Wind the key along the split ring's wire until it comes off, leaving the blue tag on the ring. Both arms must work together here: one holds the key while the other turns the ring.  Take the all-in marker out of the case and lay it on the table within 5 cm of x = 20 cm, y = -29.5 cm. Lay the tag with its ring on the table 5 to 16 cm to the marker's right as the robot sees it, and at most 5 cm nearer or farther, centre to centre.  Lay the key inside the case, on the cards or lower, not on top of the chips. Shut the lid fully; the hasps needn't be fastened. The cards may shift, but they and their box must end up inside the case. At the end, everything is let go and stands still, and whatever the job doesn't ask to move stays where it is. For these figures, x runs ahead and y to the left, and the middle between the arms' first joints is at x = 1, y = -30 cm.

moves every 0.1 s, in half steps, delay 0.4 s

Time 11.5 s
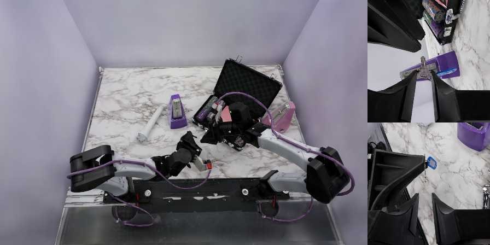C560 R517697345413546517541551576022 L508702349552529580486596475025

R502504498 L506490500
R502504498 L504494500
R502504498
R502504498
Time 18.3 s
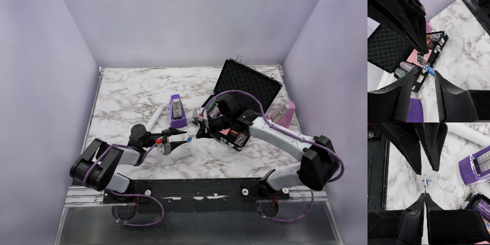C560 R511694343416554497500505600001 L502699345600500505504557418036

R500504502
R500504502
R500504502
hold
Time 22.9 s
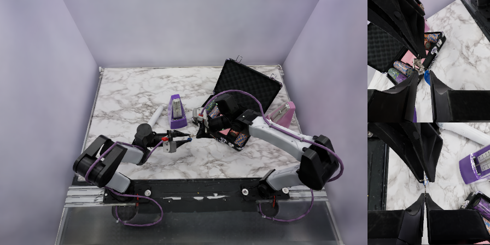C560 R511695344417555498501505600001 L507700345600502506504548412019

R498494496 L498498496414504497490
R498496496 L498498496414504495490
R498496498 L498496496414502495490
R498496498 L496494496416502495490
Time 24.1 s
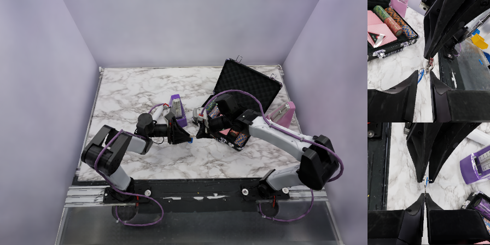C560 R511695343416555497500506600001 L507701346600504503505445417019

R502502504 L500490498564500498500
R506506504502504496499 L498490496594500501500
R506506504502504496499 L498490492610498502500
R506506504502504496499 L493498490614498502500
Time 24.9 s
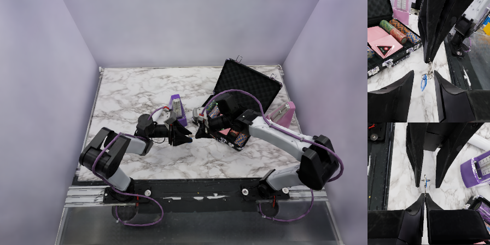C560 R510694343415552495498506600001 L508699346600502503503474403035

R504504500 L492496496592498501500
R504502498 L492492498564498500500
R502502496 L492492494542498498500
R502502496 L492492492524498499500
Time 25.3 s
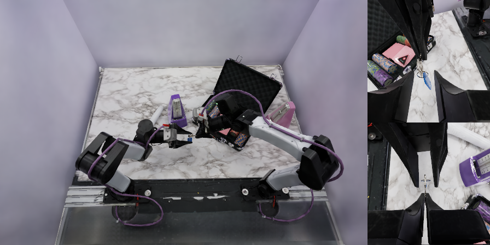C560 R510694343415553497499505600001 L508701345600503504503525403035

R502504496 L491496490512498497500
R502506496 L491496490508498500500
R502506498 L491498488
R502506498 L493496490
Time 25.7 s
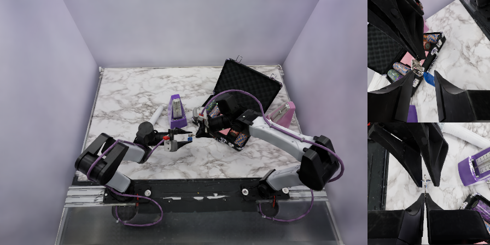C560 R510694344415553498500504600001 L508700346600502504503552415035

R502506498 L496500494
R502506498 L498504498
R502504498 L500504500
R502504498
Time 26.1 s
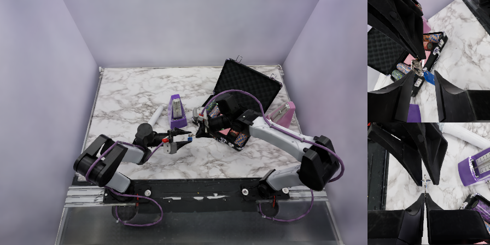C560 R510694343415553498500504600001 L508700345600501505504556417035

R502504498
R502504498
hold
hold
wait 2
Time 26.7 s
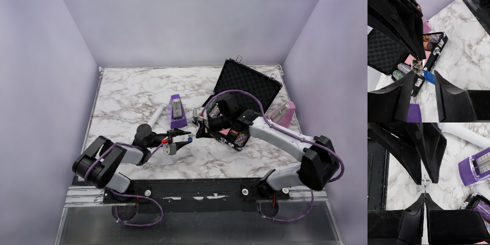C560 R511694343416554497500504600001 L507700345600501505504557418035

L498502500498500500475
L498500500498500500475
L498498500498500500482
L498498500498500500491
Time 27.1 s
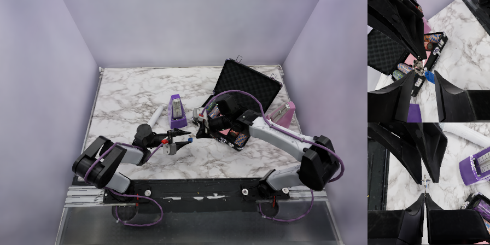C560 R511694343416554497500505600001 L507700345600501505504557418035

L498498500476502499491
L496496502454502499491
L494494504434500498490
L496492506424502496490
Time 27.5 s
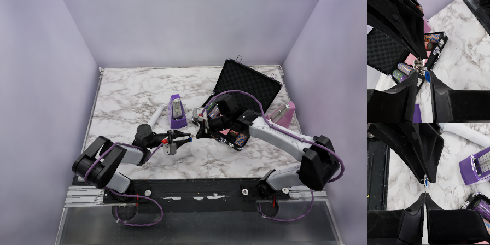C560 R511695343416554497500505600001 L507700345600501506504557418020

L494492508418502497490
L496494508416502497490
L498496508414502497490
L498496508414502497490
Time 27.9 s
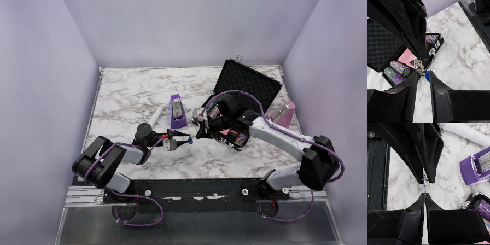C560 R511695343416554497500505600001 L507700344600502506504542409020

L498496508414502497490
L498496508416502497490
L498496508416502497490
L496496508416502497490
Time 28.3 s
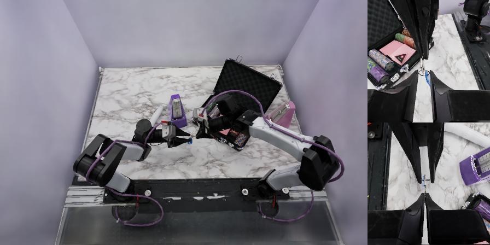C560 R511695343416554497499505600001 L507700345600502505505505400020

L496494508428502496490
L496494508440502497490
L496496506462502496490
L498496504478502497490
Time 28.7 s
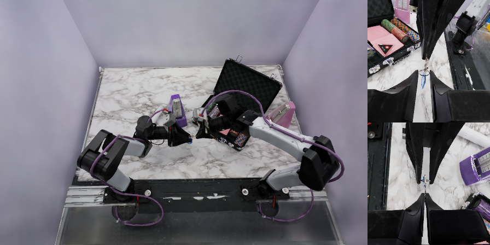C560 R511695343416554497500505600001 L507701345600504504505466406020

L498496504490502499516
L498496506496502498516
L498496504530502500514
L498494504564502500500
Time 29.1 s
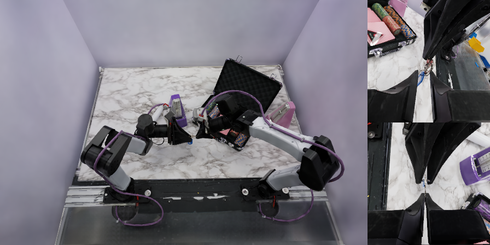C560 R511695343416554497500505600001 L507701345600504504505441419020

L498494502592502501500
L496492500610500502500
L498494496618502503500
L500498498622500503500
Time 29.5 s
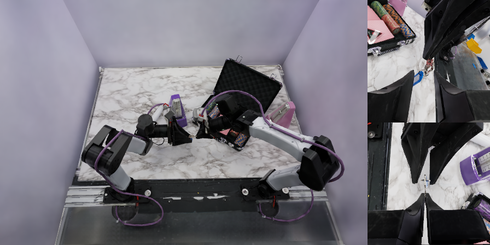C560 R511695343416554497500505600001 L507701345600504504505442419034

L498500504622498503500
L498502504622498503500
L498496508608498502500
L498488508596498499500
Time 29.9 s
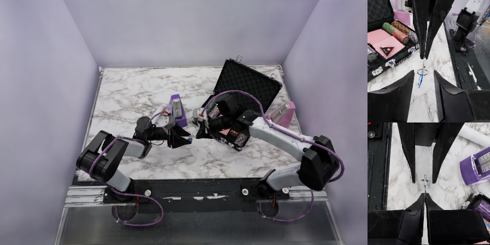C560 R511695343416554497500505600001 L507700344600503503504485401034

L501484510568498498500
L498484508546498497500
L500484508528498496500
L500486504518498497500
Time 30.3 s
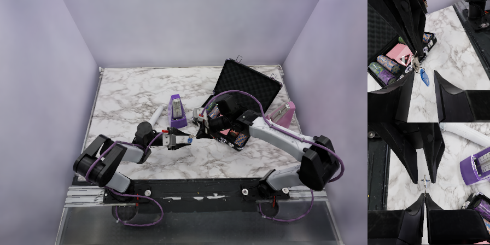C560 R511695343416554497500505600001 L507702343600504504502534406034

L500486502514500495500
L500488502510500497500
L498488500508500498500
L498494500
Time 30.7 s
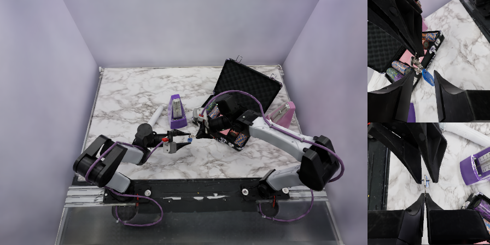C560 R511695343416554497500505600001 L507702344600503505503552414034

L498496500
hold
hold
hold
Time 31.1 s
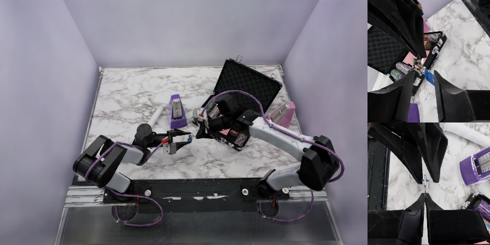C560 R511695343416554497500505600001 L507700345600502505503556417034

L500500498498500500476
L502500496498500500476
L502498498498500500482
L502498498498500500491
L500498500476500499491
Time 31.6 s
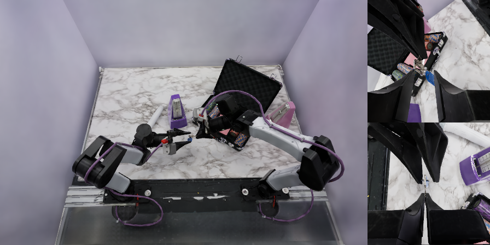C560 R511695343416554497500505600001 L507700345600501505504557418031

L500498502454500499491
L498496502434500498490
L498494506422500498490
L500494508416502499490
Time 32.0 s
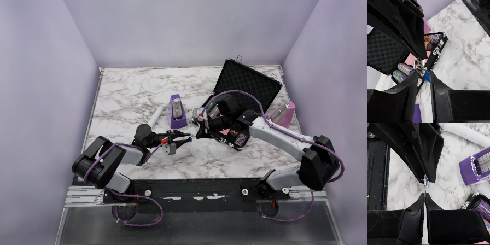C560 R511695343416554497500505600001 L507699344600501505504556418020

L500496508412502499490
L502498506410504497490
L502500504408504497490
L502502506408504499490
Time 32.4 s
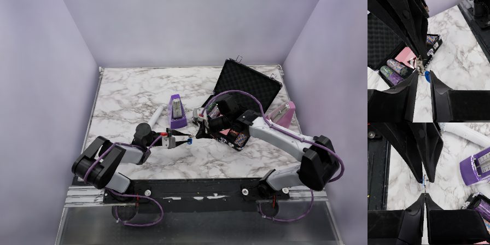C560 R511695343416554497499505600001 L507699344600501506505535406019

L502498506410502497490
L502498506412502497490
L502500506412504497490
L502498506424504498490
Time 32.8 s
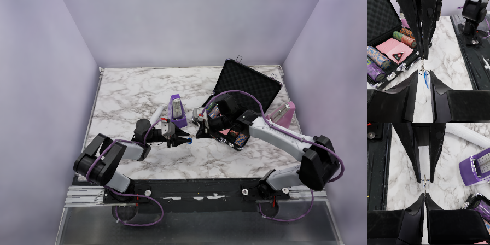C560 R511694343416554497499505600001 L507700345600502505505497400019

L500496506434504498490
L502498504454504499490
L504500504472504500490
L504500504484504499516
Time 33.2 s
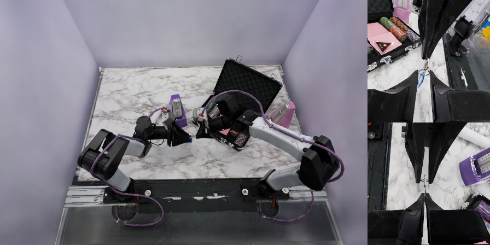C560 R511694343416554497499505600001 L507700345600503505506459409019

L504500506490504501516
L504498504524502501514
L504496504560502503500
L502496502588502503500
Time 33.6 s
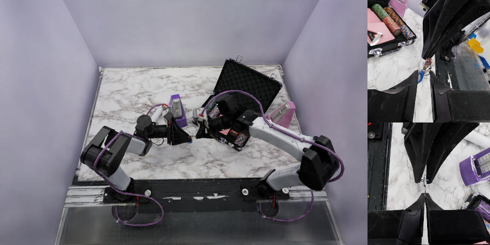C560 R511694343416554497499505600001 L507700345600503504505442419020

L502496500606502504500
L502502496610502506500
L504508500612500506500
L502510502614498506500
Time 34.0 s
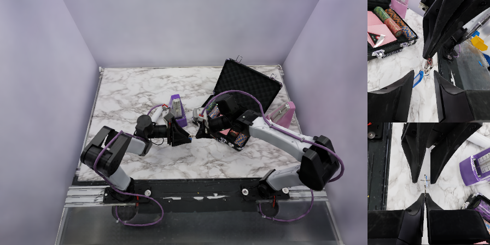C560 R511694343416554497499505600001 L507700345600503504505451413034

L502508504616496506500
L502504506602496504500
L502498508588496503500
L503494510560498501500
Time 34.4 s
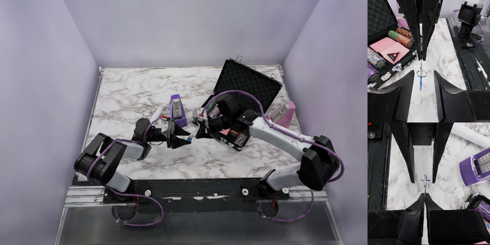C560 R511694343416554497499505600001 L507699344600502503503501400034

L502494508538498500500
L502492506520498499500
L502496504510498499500
hold
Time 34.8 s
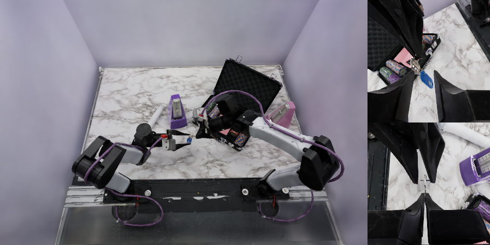C560 R511694343416554497499505600001 L507701343600502504503545411034

hold
hold
hold
hold
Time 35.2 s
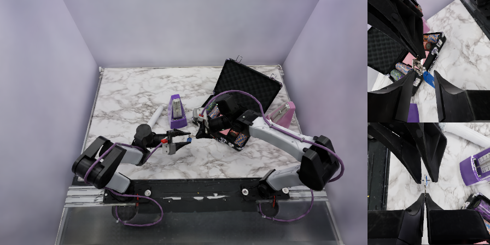C560 R511694343416554497499505600001 L507700344600502505503555417034

hold
L500498500500500500476
L498498500500500500476
L498498500500500500482
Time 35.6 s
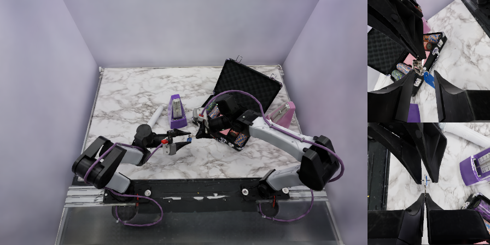C560 R511694343416554497499505600001 L507700344600501505504556417034

L498498498498502500491
L490498503498502500491
L482496509498502500491
L482496509476500499490
